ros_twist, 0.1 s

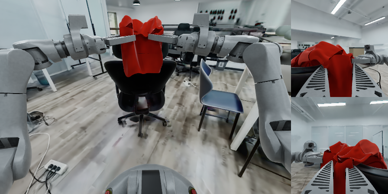R 455 -16 1127, 40 91 9, 92 -40 -1, 37. L 447 94 1125, 51 -85 9, -86 -51 0, 78. Base. Head 0 33. Camera -120 23 1179, 84 0 -54, -1 -100 -1

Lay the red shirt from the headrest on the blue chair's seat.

right_twist: {linear: {x: -0.090, y: -0.011, z: 0.218}, angular: {x: 0.20, y: -0.10, z: 0.00}}
right_gripper: {position: 0.000}
left_twist: {linear: {x: -0.087, y: -0.005, z: 0.214}, angular: {x: -0.19, y: -0.11, z: -0.01}}
left_gripper: {position: 0.038}
cmd_vel: {linear: {x: 0.000, y: 0.000}, angular: {z: 0.00}}
head: {pan: 0.00, tilt: 0.00}
